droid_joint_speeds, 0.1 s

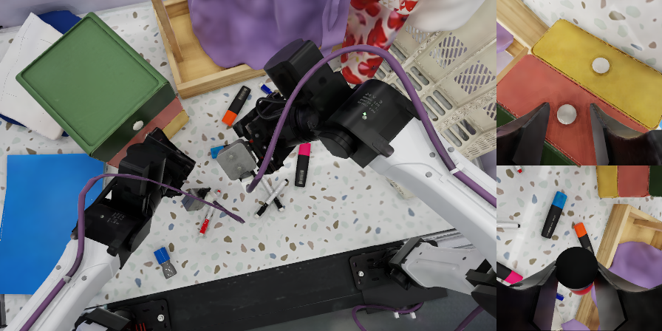R joints 33 92 86 -54 -26 -81, 307 -46 204, 13 62 -77, 82 37 44, 39. L joints -33 81 46 -14 -9 109, 350 149 112, 62 -21 -75, -47 67 -58, 46. Camera 147 -4 758, 18 -3 -98, -21 -98 0

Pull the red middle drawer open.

[0.00, 0.00, 0.00, 0.00, 0.00, 0.00, 1.00, 0.12, 0.06, 0.12, -0.05, 0.06, 0.10, 0.48]
